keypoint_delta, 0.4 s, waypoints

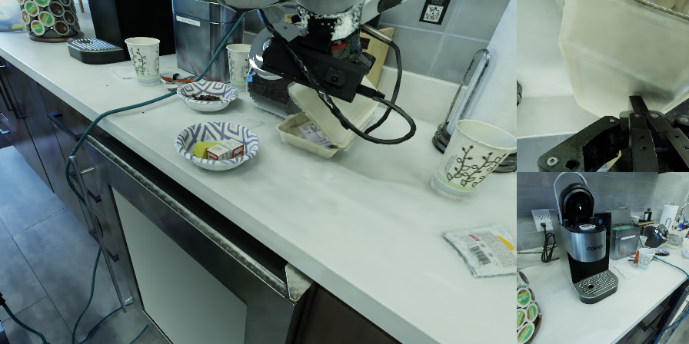R 153 156 543, 32 68 66, -84 -11 53, 0. Camera 302, 4 57 82, 100 -7 0

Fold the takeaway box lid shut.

R466525529506518474498521479
